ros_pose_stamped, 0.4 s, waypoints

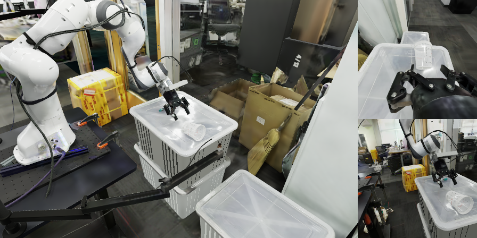R 605 -128 93, -1 -76 -65, -100 0 1, 88. Camera -122 -879 792, 56 61 -56, 74 -67 1
pose: {position: {x: 0.6046, y: -0.1285, z: 0.0926}, orientation: {x: 0.645, y: -0.642, z: 0.290, w: 0.298}}
gripper: {position: 0.0881}

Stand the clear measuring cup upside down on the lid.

pose: {position: {x: 0.6080, y: -0.1691, z: 0.0297}, orientation: {x: 0.642, y: -0.646, z: 0.291, w: 0.294}}
gripper: {position: 0.0886}
